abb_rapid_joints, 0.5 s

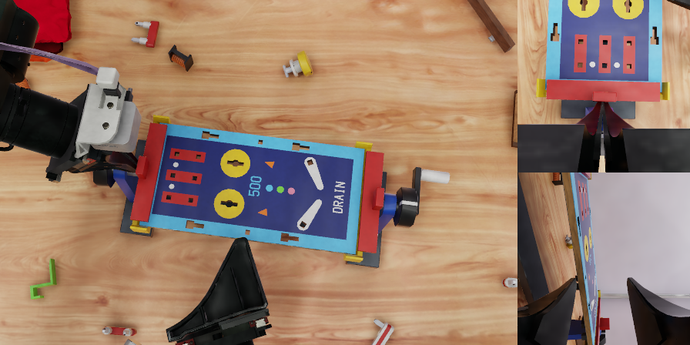R joints 84 113 39 66 67 -80, 207 29 136, 95 30 -4, 6 -5 100, 54. L joints -8 105 82 -69 53 89, 313 149 130, -14 -78 -61, -99 12 8, 0. Camera 148 -1 755, 24 0 -97, 0 -100 0
T_ROB_R: MoveAbsJ [83.8,113.4,38.9,66.4,66.7,-79.7], vmax, fine, tool0;
T_ROB_R: g_MoveTo 54.3;
T_ROB_L: MoveAbsJ [-7.6,105.4,81.9,-69.5,53.0,89.1], vmax, fine, tool0;
T_ROB_L: g_MoveTo 0.0;

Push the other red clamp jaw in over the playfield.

T_ROB_R: MoveAbsJ [82.5,81.2,39.4,11.8,57.8,-52.5], vmax, fine, tool0;
T_ROB_R: g_MoveTo 55.2;
T_ROB_L: MoveAbsJ [-7.8,105.5,82.4,-69.6,54.9,89.8], vmax, fine, tool0;
